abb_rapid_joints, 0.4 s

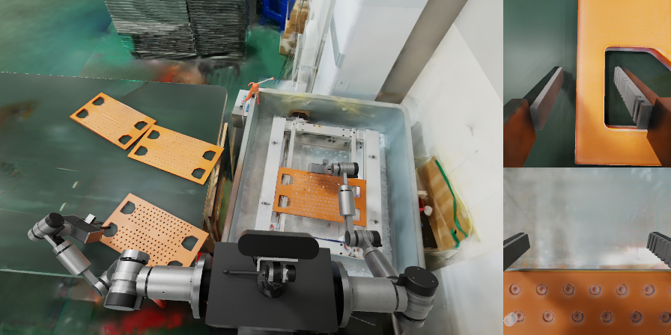R joints 144 -93 -90 -50 -6 73 9, 643 -286 -17, 51 -6 -86, -11 -99 0, 92. L joints -86 -56 33 -95 -52 107 59, 279 718 17, 44 -17 -88, -38 -92 -1, 41. Camera -111 50 1177, 53 2 -85, 5 -100 1
T_ROB_R: MoveAbsJ [144.2,-92.6,-90.2,-49.5,-5.8,73.3,8.8], vmax, fine, tool0;
T_ROB_R: g_MoveTo 92.0;
T_ROB_L: MoveAbsJ [-85.6,-56.4,32.7,-95.4,-52.3,107.4,59.2], vmax, fine, tool0;
T_ROB_L: g_MoveTo 40.9;

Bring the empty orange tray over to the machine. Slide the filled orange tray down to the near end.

T_ROB_R: MoveAbsJ [147.3,-92.9,-89.0,-47.4,-5.6,82.0,8.1], vmax, fine, tool0;
T_ROB_L: MoveAbsJ [-85.6,-56.5,32.7,-95.3,-52.3,107.4,59.5], vmax, fine, tool0;
T_ROB_L: g_MoveTo 4.4;
